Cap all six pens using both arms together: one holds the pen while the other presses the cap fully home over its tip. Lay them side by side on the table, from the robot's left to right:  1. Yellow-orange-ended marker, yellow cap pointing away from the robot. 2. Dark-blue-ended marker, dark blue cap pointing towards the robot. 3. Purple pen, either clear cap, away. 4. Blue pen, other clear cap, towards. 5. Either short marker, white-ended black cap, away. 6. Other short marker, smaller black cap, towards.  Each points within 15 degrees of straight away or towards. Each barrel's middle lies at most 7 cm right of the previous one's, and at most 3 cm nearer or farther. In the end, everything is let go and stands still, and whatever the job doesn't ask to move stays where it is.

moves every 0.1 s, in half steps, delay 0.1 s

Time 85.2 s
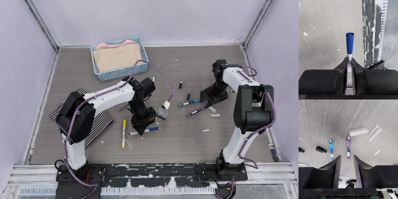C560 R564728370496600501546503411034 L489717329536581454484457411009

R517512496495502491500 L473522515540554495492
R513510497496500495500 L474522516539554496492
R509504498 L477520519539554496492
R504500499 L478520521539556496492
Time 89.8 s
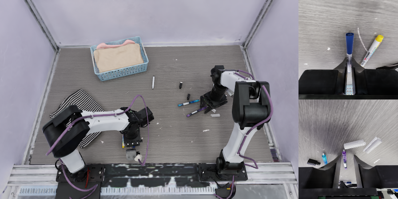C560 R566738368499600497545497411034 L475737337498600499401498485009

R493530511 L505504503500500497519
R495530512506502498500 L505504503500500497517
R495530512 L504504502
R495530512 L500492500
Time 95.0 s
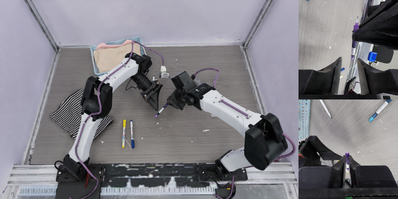C560 R520708364480584550571548448009 L505709356568552449523418447040

L512476505495494491500
L512476505495496491500
L512476505496496493500
L510478505496496493500
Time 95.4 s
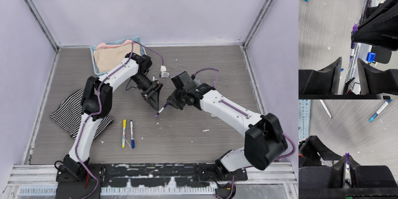C560 R520708364480584551571548448009 L506709357569551449523417448040

L505482503496498495500
L503488500
L500492500
L496498498
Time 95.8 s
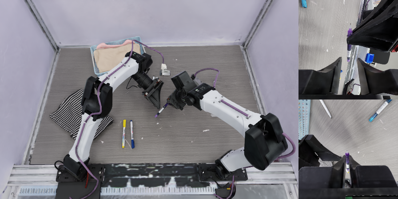C560 R520708364480584550571548448009 L507706357572548449521416449040

L495502497
L496504498
L497504500
L497504500
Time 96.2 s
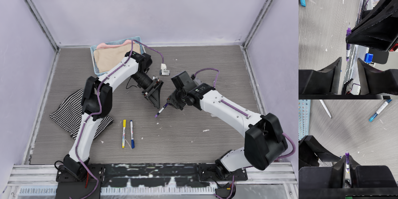C560 R520708364480584550571548448009 L507706357572548449521416450040

L497504500
L500504500
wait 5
L506506495
L514512491
L521518485
L526522481503498500500
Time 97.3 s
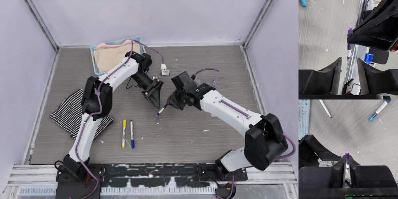C560 R520708364481584550571547448009 L507707357572548449521416450040

L532520476
L536512477
L529490488509500495494
L520478496509498495494
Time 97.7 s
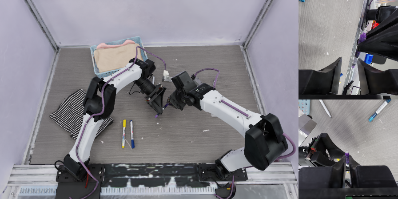C560 R520708364481584550571547448009 L510714354570548448523415453040

L511472501509498495495
R497496503 L507472502509498495500
R497496503 L507474502509500495500
R497496503 L507474502510500494500
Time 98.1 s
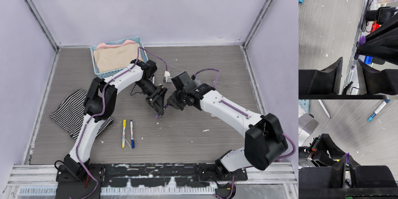C560 R520708364481585550571547448009 L511714353570548448524415453035

R497496503 L506474500509500495466
R498496504 L503480497506500498466
R500496503 L502490496503500500478
L498508501500500503493
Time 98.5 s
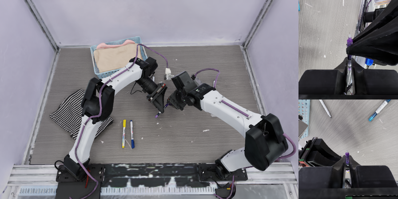C560 R520708364480584550571548448009 L512710353572548450521416450008

L497510500498500501493
L497510500498500501493
R500502503500500500518 L497510500
R500500503500500500518 L497510500
R500500503500500500516 L498508501
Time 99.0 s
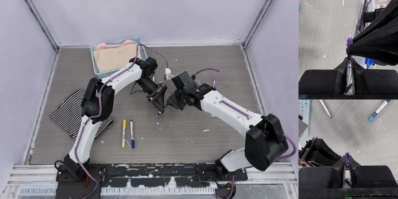C560 R520708364480584550571548448016 L513710353572548450521416449008

L498506501
R502492496 L498504501
R504482492
R513462481499502498500
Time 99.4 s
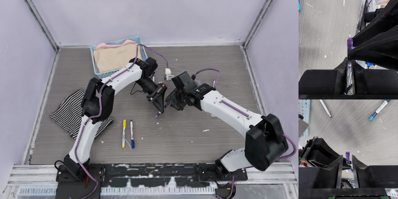C560 R520708364480584550571547448025 L512710353572548450521417449008

R522440473
R548438483495512497500 L498502491497500503493
R573450493489522493500 L497502484494500505493
R572476499485524492500 L496502483494500505493
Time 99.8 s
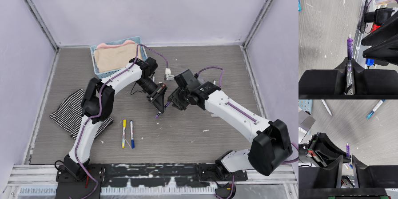C560 R523701362481585550570547447025 L512710353572548450521417449008

R584504500478528490500 L491502468489500509493
R584514500474528491500 L488498455486500512493
R575514502475526492500 L490494454488500513493
R579520507475528495500 L488482442488500513493
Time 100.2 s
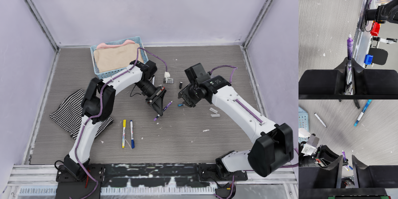C560 R535700363491589545564539434025 L511713350570549447525415454008

R579526501472528495500 L486470436488500513493
R568526497475524495500 L485466439489498512493
R573528496475524498500 L488470445491498511493
R574530495475526498500 L489476449491498511493
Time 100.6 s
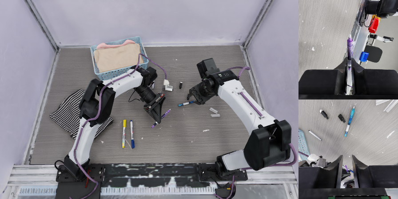C560 R548703365500594535553530421025 L508713341566549443531413461008

R566528494476522499500 L491482458492498509493
R572534492474524501500 L492482465495498507493
R572536489473524502500 L495482473497498505493
R562530487476522502500 L495480478
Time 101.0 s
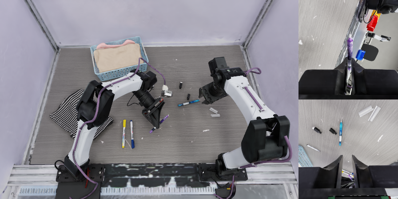C560 R559707366504597525540522411025 L506713335563550440536413466008

R565536484474522503500 L498480486
R564540480475522505500 L501480492
R557538481478520505500 L502482493
R559548474477522507500 L503482495
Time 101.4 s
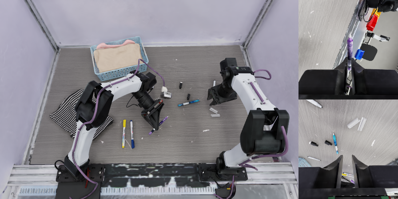C560 R570712365505599515527513405025 L506713334562550440537413467008

R551552467477520507500 L503482495
R546558464475518508500 L502482493
R528550468480512507500 L502484493
R519546473484508506500 L502488496
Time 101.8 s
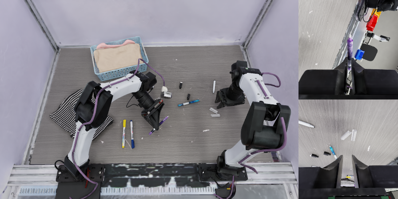C560 R579718363504600506514506401025 L506711333563550440537413466008

R509544477488504505500
R508544475490504506500
R506544476490504506500 L498504501
R508538478490504503500 L498504501
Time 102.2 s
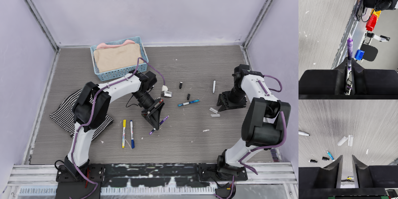C560 R581722361502600503510503401025 L506710333563550441537414465008

R503530482491502502500 L498504501
R500530482491500502500 L498504501
R500532482491500502500 L498504501
R499534480491500502500 L498504501
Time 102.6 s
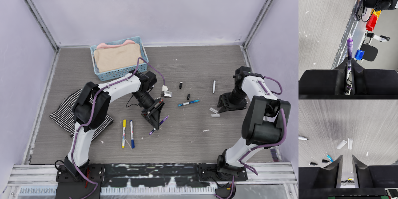C560 R582725361501600503509502400025 L506710333563550441537414465008

R499534480491498502500 L500504500
R499526480494498502500 L500504500
R497522481494498502500 L500504500
R497518481493500501500 L500504500
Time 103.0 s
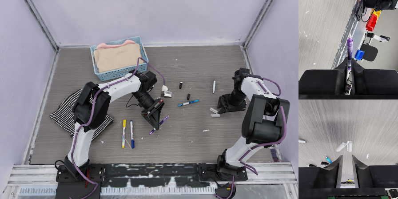C560 R582727361501600502509502400025 L506710333563550441537414465008

R497514481491500502500 L498504501
R497514481491500502500 L498504501
R499514480491500502500
R497514481491500502500
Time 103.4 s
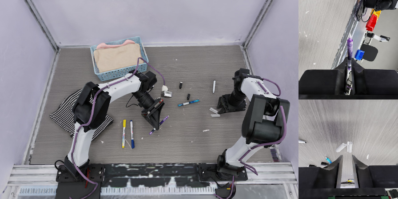C560 R582728361501600502509502400025 L506710333563550441537414465008

R497510484494500502500
R499504490
R499500493
hold
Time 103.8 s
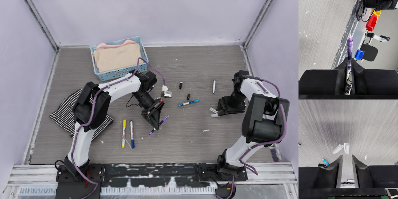C560 R582730359500600500509499400025 L506710333563550441537414466008

hold
hold
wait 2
R497496500500496500507
R497496500500490500507
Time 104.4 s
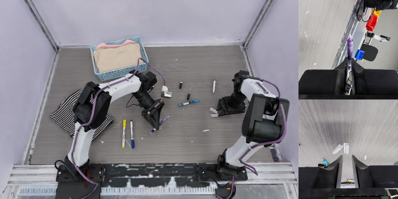C560 R582730359500600499509499400026 L506710333563550441537414465008

R494494500500482500506
R494490502500474500500
R493488504502464499500
R491484508502454499500
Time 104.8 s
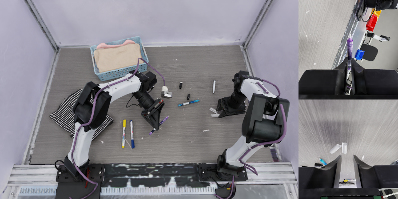C560 R582730357500600498516498401032 L506710333563550441537414466008

R489482512504446499500
R490478516504442499500
R492480515504440499500
R492482515503440500500
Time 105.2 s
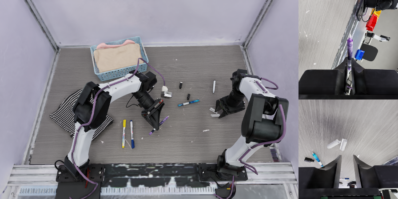C560 R581728357500600498538498407032 L506710333563550441537414466008

R492484515502438499500
R492484515502438499500
R492484515502438499500
R494484515503438500500
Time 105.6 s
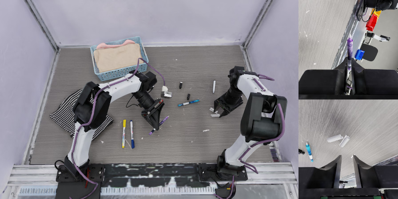C560 R580726357500600498562499421032 L506710333563550441537414466008

R496484517503438500500
R496486517503438500500
R494486518503438500500
R493486519504438499500
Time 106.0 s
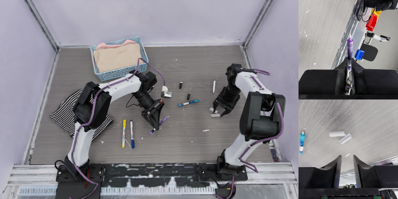C560 R579725357500600498581499441032 L506710333563550441537414466008

R494486521504438499500
R495486522504438499500
R497486524503438500500
R498488525503438500500
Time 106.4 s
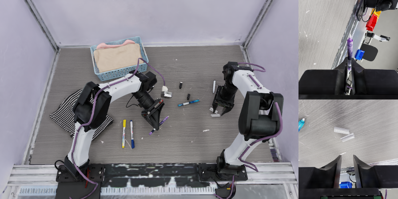C560 R579723358500600498594500466032 L506710333563550441537414466008

R495490525503438500500
R495490525504438499500
R494490526504438499500
R496488529504438499500
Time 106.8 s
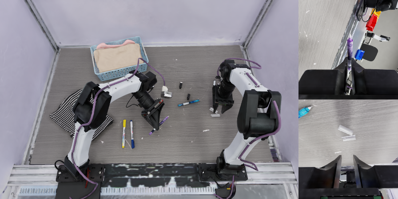C560 R578722359499600497600500493032 L506710333563550441537414466008

R496490532504438499500
R496492532504438499500
R493494532504438499500
R493494532504438499500
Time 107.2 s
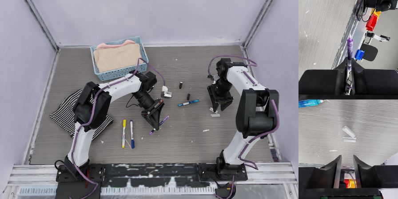C560 R578722361499600498598501521032 L506710333563550441537414466008

R493494535504438499500
R493496535504438499500
R491498536504438499500
R490502537504438499500
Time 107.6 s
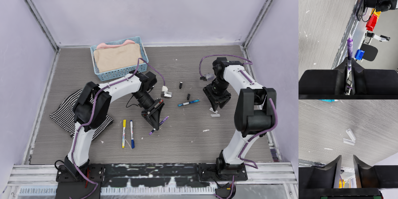C560 R577722364499600497588502547032 L506710333563550441537414466008

R488506539504438499500
R490510540504440499500
R490516540507448499500
R491518539507458499500
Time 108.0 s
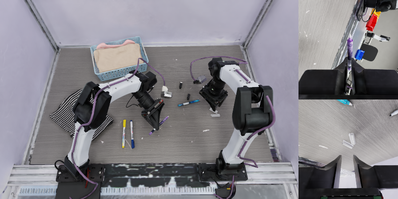C560 R576724365500600495572504569032 L506710333563550441537414466008

R491518539510466499500
R492516533509476498500
R494518526507484499500
R494522521507490499500
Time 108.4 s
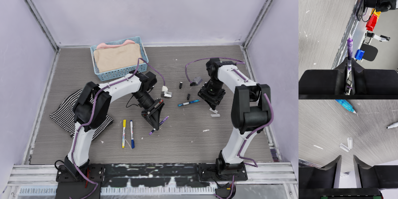C560 R575725368500600497561503579032 L506710333563550441537414466008

R494526515504492499500
R493528514504494499500
R494522515504496499500
R493516516504496499500
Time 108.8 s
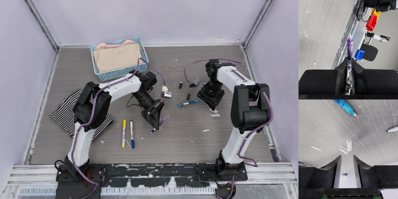C560 R575728368500600497559503581032 L506710333563550441537414466008

R493512516
R493510514
R493508514
R493508514
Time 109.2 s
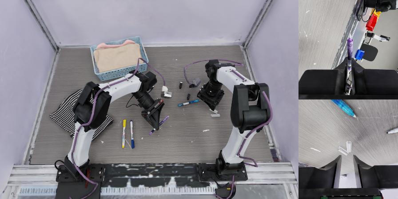C560 R575728369500600497559502581032 L506710333563550441537414466008

R495508512
R496504508
R500500506
R501498504
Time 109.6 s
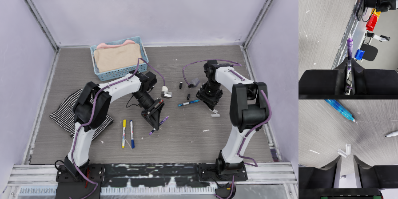C560 R574730370500600498558501582032 L506710333563550441537414466008

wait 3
R504508499 L500502497501500504493
R509516498 L502504493502498509493
R510532497 L500508487504496517493
R512544492 L502510480505492525493
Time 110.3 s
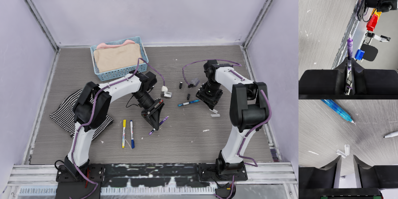C560 R574730371500600499557500582032 L506711333562552441539414466008

R510548494 L502514472509488532493
R509544498 L503512469511482538493
R507536502 L505508475517474538493
R507530502 L507508481521468540493
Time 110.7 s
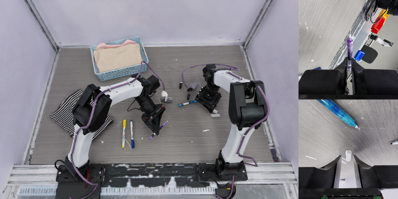C560 R575737370500600498556501583032 L506714328555562444553422467008

R506528500 L510512487522462539493
R507528499 L512514492523458536493
R506526498 L516514497524452532493
R507524499 L518512503526448528493
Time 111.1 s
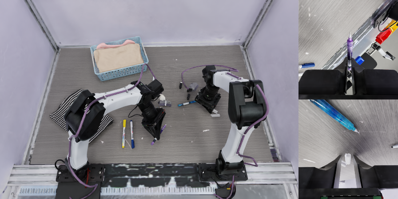C560 R575738370500600499556501583032 L506716324548576456572437470008

R506524498 L521508509527444522493
R507524499 L524502513527442516493
R507524499500502500468 L525500518526440509493
R509524498500502500468 L527498522525438505493
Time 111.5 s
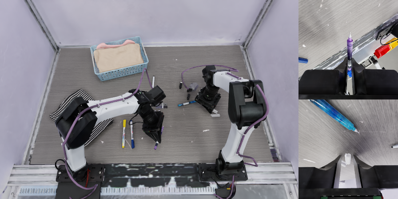C560 R575738370501600499556500583027 L508718321544586474585451482008

R505524493498504501478 L528492524524436501493
R504524492497504503487 L530488527523436496493
R504524492497504503487 L532482528523436491493
R504524492497502503487 L530478530522436486493
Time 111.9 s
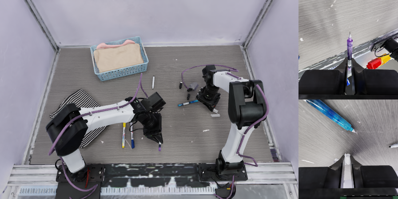C560 R575738371501600500556499583014 L510718321544589492590456501008

R504512492 L530474532521436482493
R504502492 L530468535520434478493
R502476493 L530464535519436473493
R502450493 L527462535518438472493
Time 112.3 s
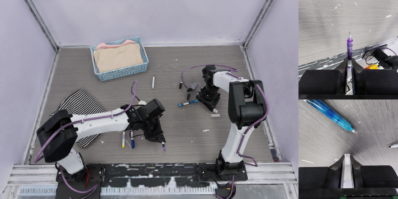C560 R575738371501600500556499583014 L512717322547588510585452520008

R479432502495506510490 L526462533516446473493
R455416515496508517490 L523462533514454473493
R441416523498510520490 L519466531512464477493
R424430515494512524490 L515472527512470480493
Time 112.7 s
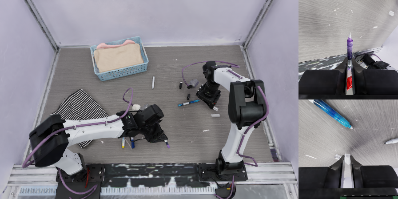C560 R573732373499600500557501582014 L514714324550584524576445535008

R409446501486512527490 L514474522511476483493
R400456496483514530490 L513476518510480484493
R394464492479516531490 L510478515508486485493
R392464489477516532490 L509478516510488487493
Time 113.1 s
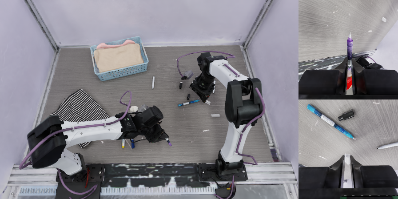C560 R562726377489599499559508581014 L515713325550582529571442541008

R392462489477518532490 L507480515510492487493
R391462485476518531490 L506480513509492489493
R390462481475518532490 L508482512509494489493
R388462479473518530490 L508482512508494491493
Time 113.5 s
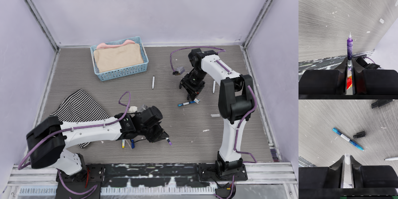C560 R547724379476597492561521577014 L515712326551580531568441542008

R389462474472516532490 L508488509506496492493
R388462469470516530490 L504494505
R389460468469516529490
R390458462466516528490
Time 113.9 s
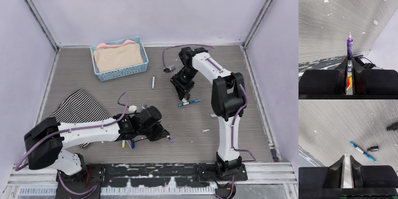C560 R533722377465592485561535571014 L516710327553577535565437542008

R390456459465516527490
R393454457464516528490
R393452451462516527490
R394452448459516526490
